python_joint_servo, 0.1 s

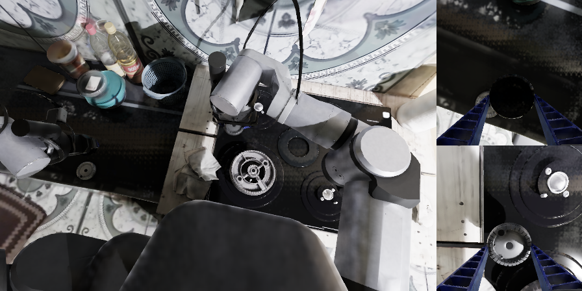R joints -99 -29 72 -75 -85 86 -25, 429 4 150, 17 1 -98, 7 -100 0, 64. L joints -50 122 -78 -125 75 35 32, 276 473 111, 33 13 -93, 38 -93 0, 67. Camera 139 -1 800, 31 6 -95, 19 -98 0
right.servo_j([-1.720, -0.510, 1.248, -1.314, -1.478, 1.502, -0.435])
right.gripper.move(0.064)
left.servo_j([-0.874, 2.124, -1.358, -2.190, 1.317, 0.609, 0.555])
left.gripper.move(0.067)

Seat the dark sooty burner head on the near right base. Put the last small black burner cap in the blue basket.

right.servo_j([-1.733, -0.534, 1.233, -1.334, -1.502, 1.528, -0.429])
right.gripper.move(0.048)
left.servo_j([-0.912, 2.100, -1.293, -2.191, 1.341, 0.700, 0.528])
left.gripper.move(0.050)
